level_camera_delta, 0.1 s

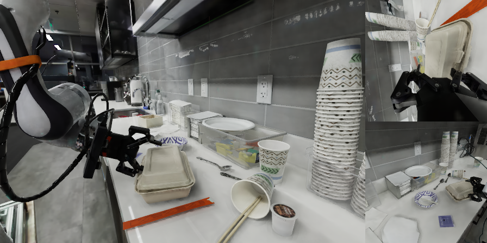R -85 229 517, 92 37 11, -37 93 -3, 88. Camera 314, -1 22 97, 100 3 0

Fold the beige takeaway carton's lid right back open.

R507482494499502498499
